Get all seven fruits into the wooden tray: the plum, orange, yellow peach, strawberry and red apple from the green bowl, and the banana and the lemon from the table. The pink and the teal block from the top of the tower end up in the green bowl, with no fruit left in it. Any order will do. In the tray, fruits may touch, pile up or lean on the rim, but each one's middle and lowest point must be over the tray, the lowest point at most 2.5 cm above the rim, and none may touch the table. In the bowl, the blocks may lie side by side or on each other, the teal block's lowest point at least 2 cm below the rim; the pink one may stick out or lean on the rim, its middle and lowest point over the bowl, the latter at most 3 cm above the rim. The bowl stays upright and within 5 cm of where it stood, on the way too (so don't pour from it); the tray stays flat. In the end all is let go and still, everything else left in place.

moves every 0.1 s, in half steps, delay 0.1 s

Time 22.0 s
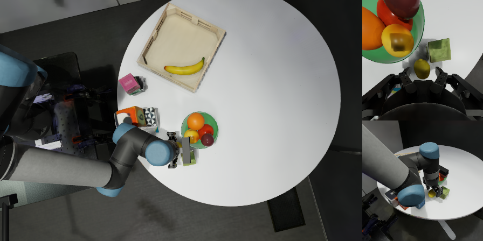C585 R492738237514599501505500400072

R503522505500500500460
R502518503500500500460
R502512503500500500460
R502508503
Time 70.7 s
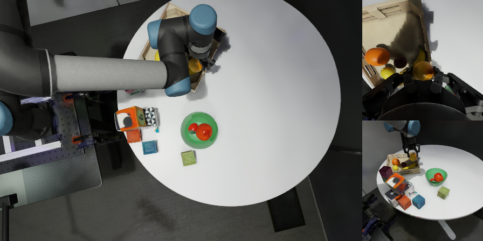C585 R513720327501600493578495438058

R428528725509474503490
R411530736509472503490
R416526697509476503490
R436518645507482503490
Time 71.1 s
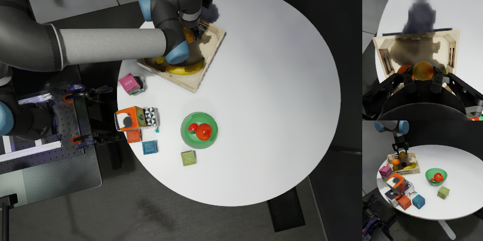C585 R504723358501600498586498448058

R456512595504488502490
R475506553503494501490
R487502528
R495500513
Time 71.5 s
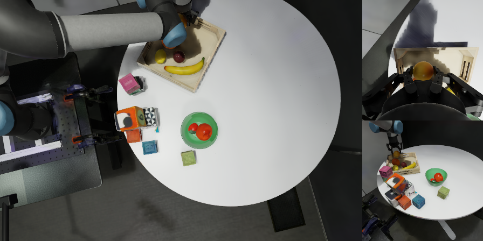C585 R498725371500600500588500453058

R497500507
R498500504
R499500503
hold
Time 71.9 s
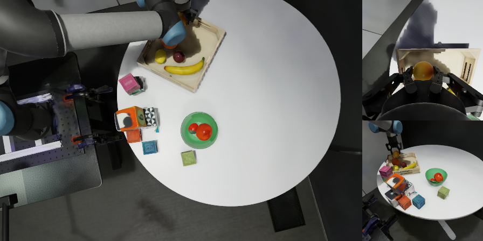C585 R497725373500600500589500454058

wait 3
R501512497
R501524497
R501534497
R501544497
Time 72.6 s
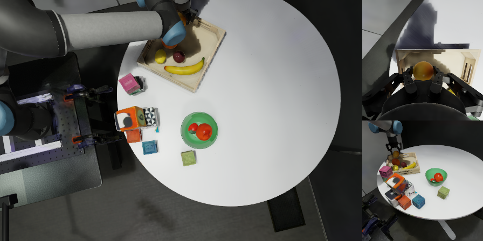C585 R497726373500600500589500454058

R501548497
R499546496
R498542497
R497540495
